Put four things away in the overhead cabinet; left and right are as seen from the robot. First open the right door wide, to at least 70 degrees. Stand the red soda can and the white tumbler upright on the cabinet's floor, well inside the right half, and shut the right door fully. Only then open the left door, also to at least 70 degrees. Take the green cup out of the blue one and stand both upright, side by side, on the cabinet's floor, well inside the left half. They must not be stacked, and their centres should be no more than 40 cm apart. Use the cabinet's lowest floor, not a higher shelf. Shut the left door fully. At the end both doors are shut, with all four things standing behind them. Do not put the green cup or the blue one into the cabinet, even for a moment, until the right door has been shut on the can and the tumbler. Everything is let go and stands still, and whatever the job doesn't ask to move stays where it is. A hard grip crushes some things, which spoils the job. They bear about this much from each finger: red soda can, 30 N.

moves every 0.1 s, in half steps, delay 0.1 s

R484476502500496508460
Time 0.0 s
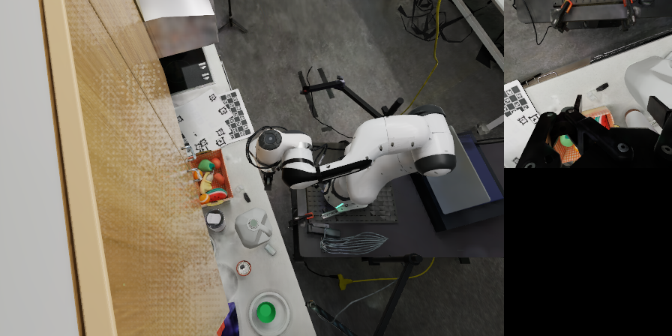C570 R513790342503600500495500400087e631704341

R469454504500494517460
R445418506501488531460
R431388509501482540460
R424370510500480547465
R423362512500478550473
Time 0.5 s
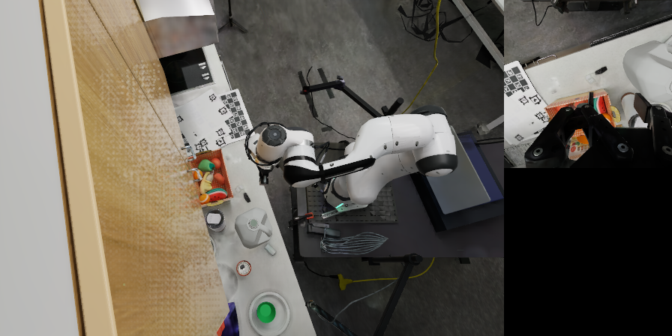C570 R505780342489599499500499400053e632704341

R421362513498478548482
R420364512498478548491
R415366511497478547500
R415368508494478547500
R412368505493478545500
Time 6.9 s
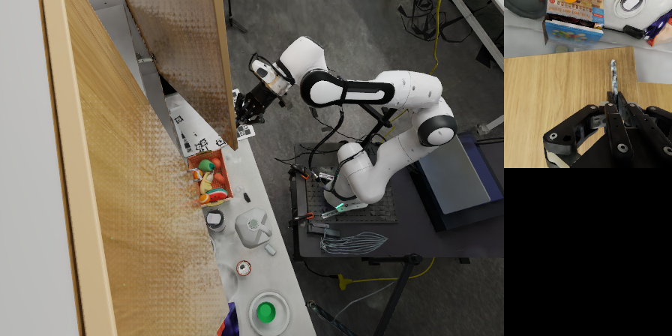C570 R483722365432556453556498417009e641712367

R568502606504500498490
R565502609504500498490
R561502607
R555502610506500497490
R551502612506502497490
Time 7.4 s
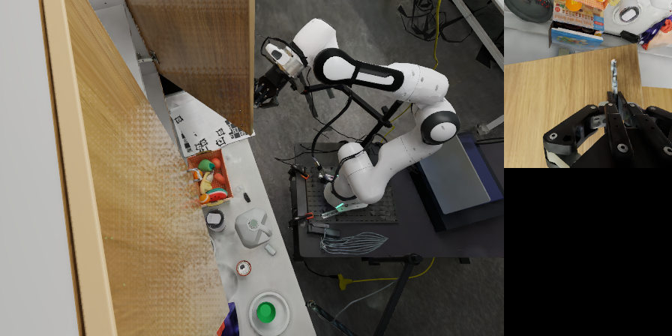C570 R495722380433555450559498419009e647717370

R547502611506502497490
R540502612506502497490
R534504612507502496490
R531504610507500496490
R524504608506500494490
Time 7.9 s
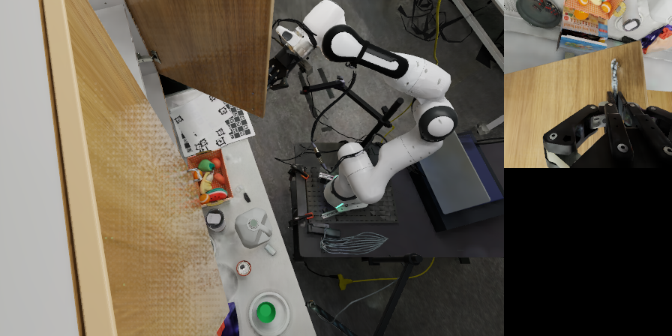C570 R503722397433554449561499420009e647719373

R521504608506500494490
R517504607507500493490
R513504609507502493490
R509504610507502493490
R506504610505502491490
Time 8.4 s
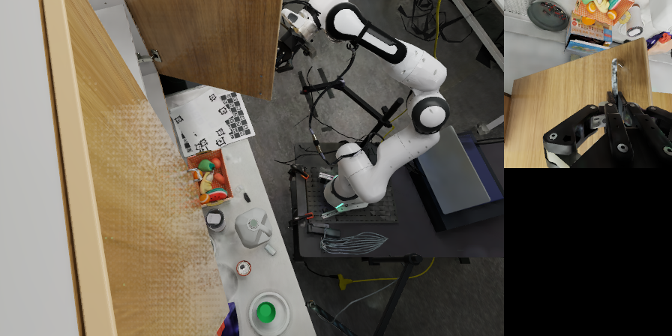C570 R508722415434553447562500422009e644720380

R500504610505502491490
R497506610507502490490
R494506608507504490490
R490506601508504491490
R488506588508504491490
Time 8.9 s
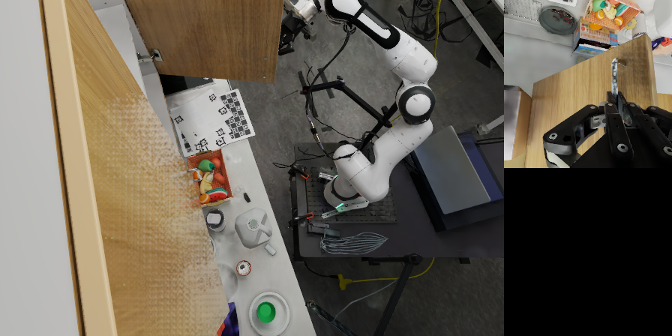C570 R509722433434553447563500422009e636721388

R486506573507504490490
R487506560505502491490
R487506548505502491490
R487506540505502491490
R488506533504504493490
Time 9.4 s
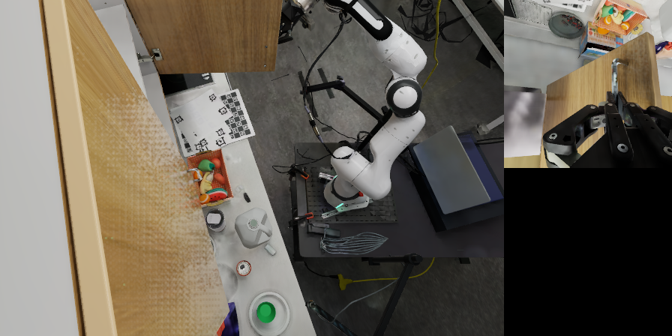C570 R509722445434554448562500422010e628723395

R488506527503504491490
R489506526501502493490
R488506524501502493490
R488506524501502493490
R489506517503502494490
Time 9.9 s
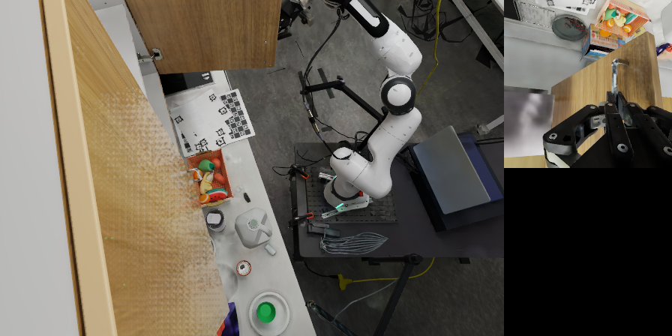C570 R508722449434555448562500422010e624724397

R490506513503502494490
R490506507500502494490
R492506506
R492506503
R492506503
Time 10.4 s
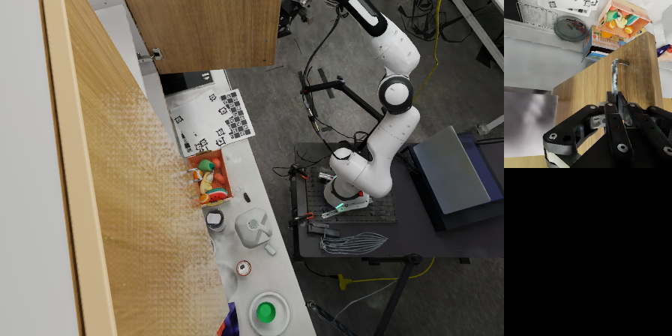C570 R508722451434555449562501422010e623724398

R492506503
R492506503
R492506503500502494514
R492506503500502494512
R492506503500502494512
R496508504500502494505
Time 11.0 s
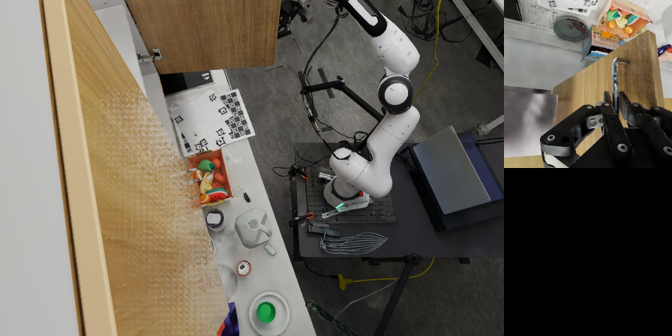C570 R507721451435556449562501422019e622724398

R502508507500504494500
R506506506
R507502504
R504502501
R504502498
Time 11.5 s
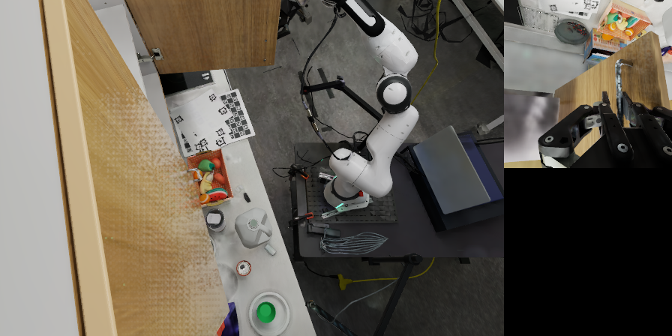C570 R506722452435557450561500421022e621724399

R504502498
R504502498
R524492515
R546484530
R565476542
R573472545500498500500
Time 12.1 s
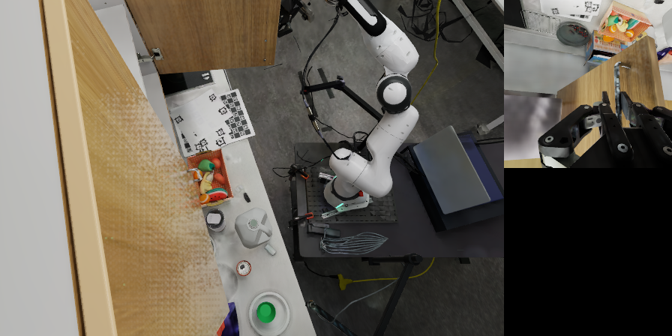C570 R510721454435558451560500420022e622725399

R567484522503504494500
R558498497507512487500
R550514465509520479500
R551528441515526470500
R541544428517534464540
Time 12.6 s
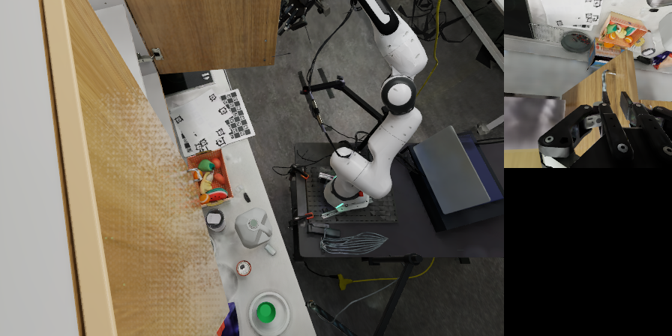C570 R523718458434561456555499416022e627723395

R529560423519538460540
R518576420517542459540
R511586419517544459540
R504574443512532470540
R500572442511532474538
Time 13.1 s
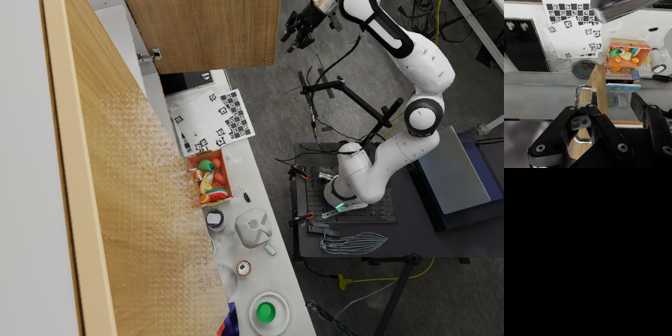C570 R528723443442579478534498406054e638713372

R496568438509534479529
R496556446508530483521
R491556437508530486513
R485556431508532486500
R486552434508530488500
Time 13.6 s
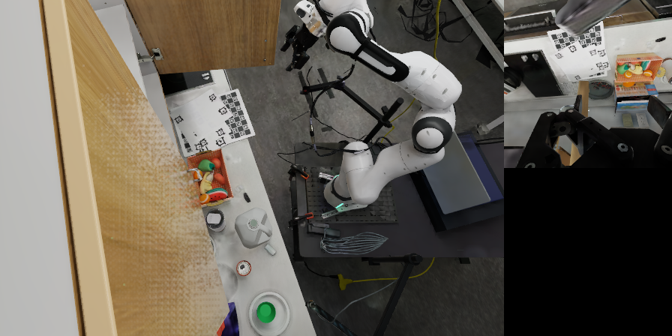C570 R527732433452587493514500401088e641709357

R480554428510530490500
R474556426510530490500
R473558424510532490500
R467560424511532491500
R464562427510532493500
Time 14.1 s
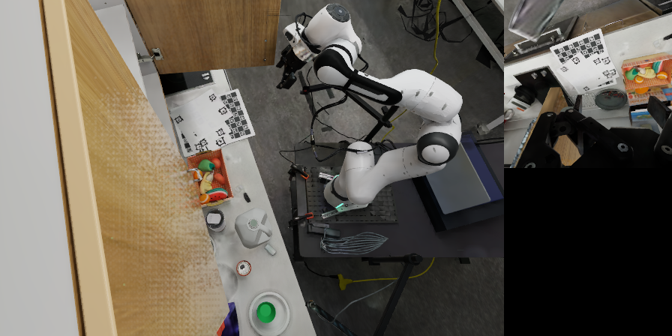C570 R520739420460591506495505400087e642709348

R464562430510530493500
R477552448508522494500
R476550453510522496500
R470552453510524496500
R463556446510526496500
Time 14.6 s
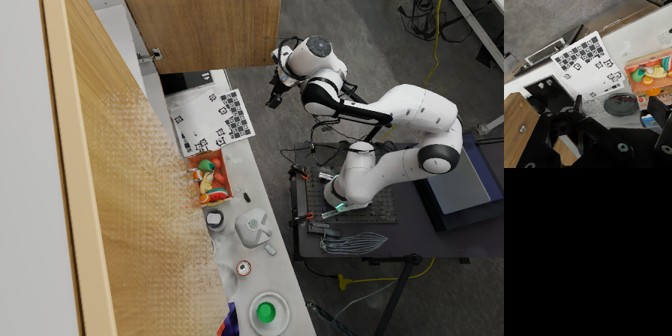C570 R513746407466592517480510403087e640708342

R471550458508520497500
R466552460510520496500
R464554460510520496500
R456558453511522497500
R465550464508518497500
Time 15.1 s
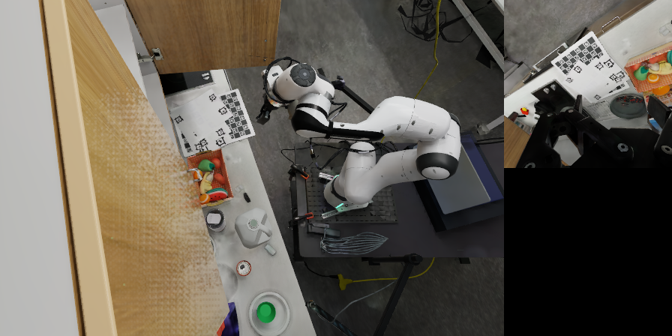C570 R505753396470592526468516406087e637706338

R465552464510516498500
R464552463510516498500
R458558454510518498500
R467550466510514498500
R465552464510514498500
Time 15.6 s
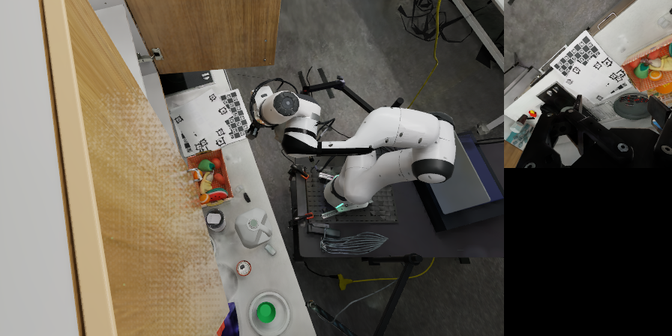C570 R497760386473590533459520411087e631704336

R464554463510512498500
R458558454510514501500
R467552466508510500500
R465554464510508501500
R464556463510508501500
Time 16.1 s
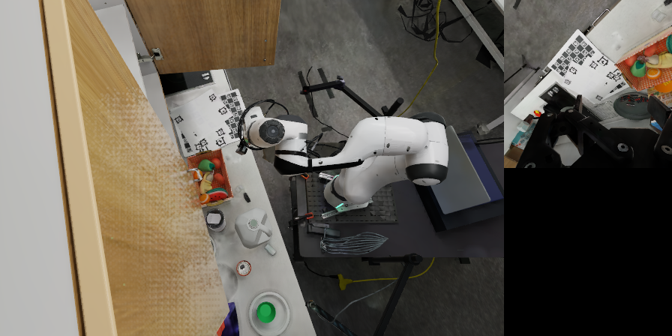C570 R489767375475588540454525415087e624702334

R461560454511508503500
R469552465509508503500
R469554463509506503500
R468554461509506505500
R463558451510506504500
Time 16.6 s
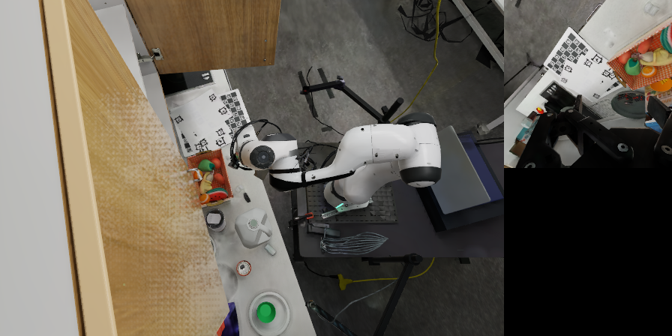C570 R482774365474585545450528418087e618701333

R471552464509504503500
R469554460507504504500
R465554458509504505500
R459556450509504508500
R465548461506502506500
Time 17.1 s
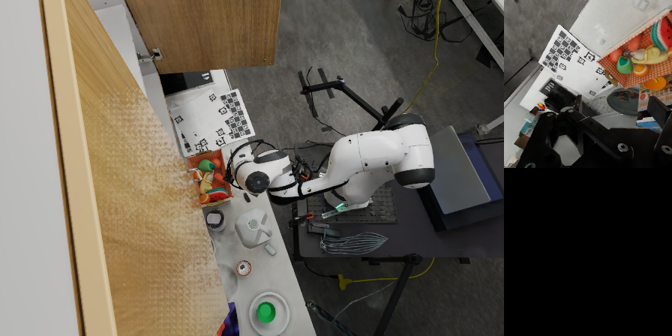C570 R477782354472581551447531421087e611700332

R465550458506502506500
R462552456507504507500
R459558444509504508500
R466550457506504506500
R468552456503506506500
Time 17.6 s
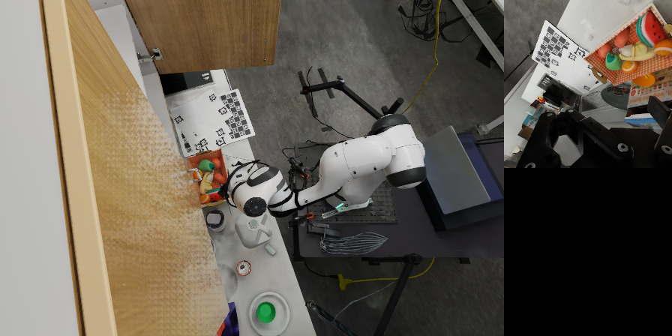C570 R471790343467577555444532423087e602700332

R468552456504508507500
R467556447507510507500
R475548460507508504500
R475550454506510506500
R473552450506514508500
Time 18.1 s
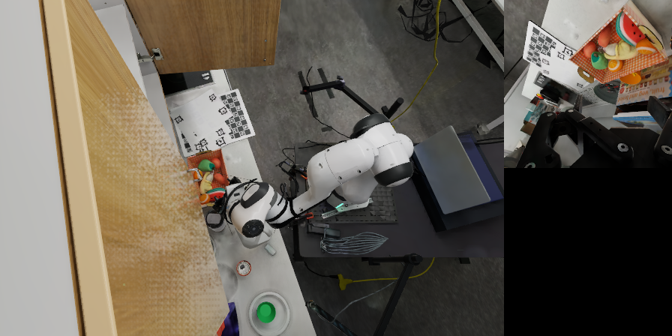C570 R465797332463572558440530425087e591701333

R473558438507516510500
R479550450504514507500
R479554447503518506500
R477554445503522508500
R476558436505526513500
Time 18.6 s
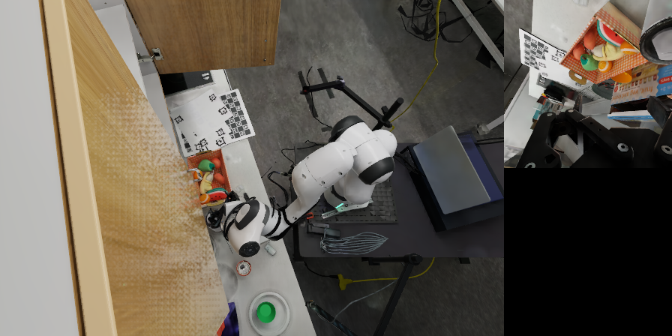C570 R461804321462567563432527431087e577705334

R480550448504520507500
R482554444503526508500
R482556444503534511500
R483548451503532508500
R484556444504536510500
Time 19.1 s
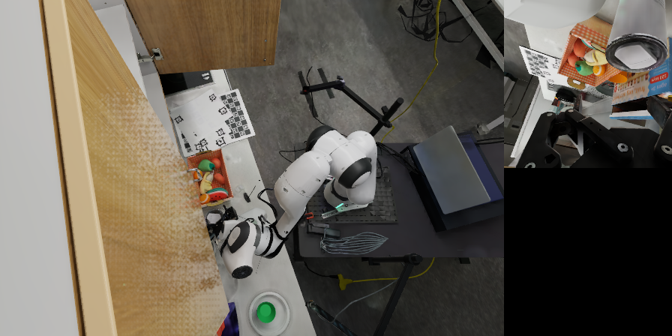C570 R458811310466563570420520443087e561713332

R483560442505542513500
R483562440506548514500
R484566438506552514500
R487570444506554514500
R490572449506554514500
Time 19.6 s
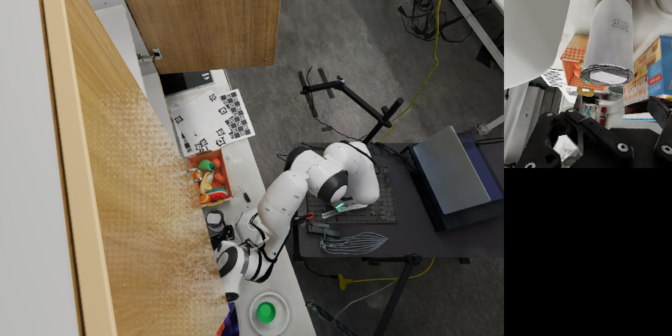C570 R456819298477558578407510466087e547727322

R495558468504542507500
R501556476503540503500
R505552483503538503500
R508544486501534501500
R510544493501526499500
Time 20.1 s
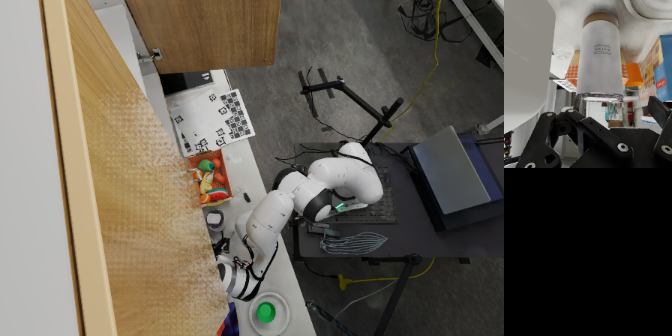C570 R454827292490553584401500488087e539744311

R513542498500520497500
R514538502500516494500
R514532505500514494500
R516530507500514494500
R517530505501512496500
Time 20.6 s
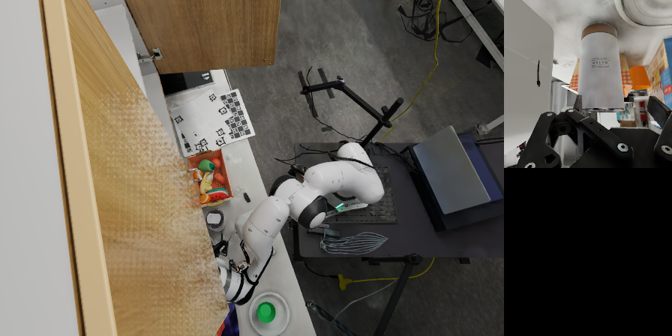C570 R453832292496553585400498497087e537752308

R517530505501512496500
R518524504501510493500
R518518504501508493500
R518512501500506492500
R518510501500506492500
